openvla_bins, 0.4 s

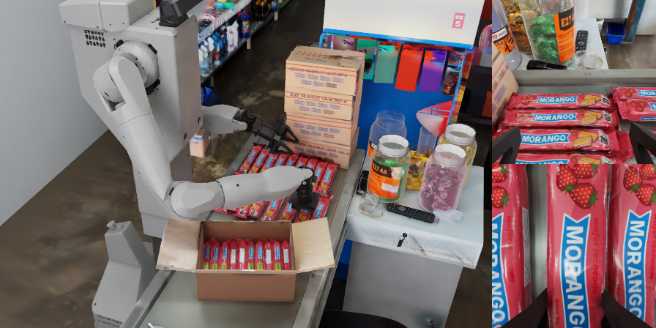R 221 175 2027, 12 60 79, 94 20 -29, 38. L 186 -69 2144, 88 47 -4, -33 54 -77, 89. Camera 1321, 0 -83 -56

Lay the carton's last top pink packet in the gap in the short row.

127 135 131 127 128 130 149 128 128 128 128 128 128 253
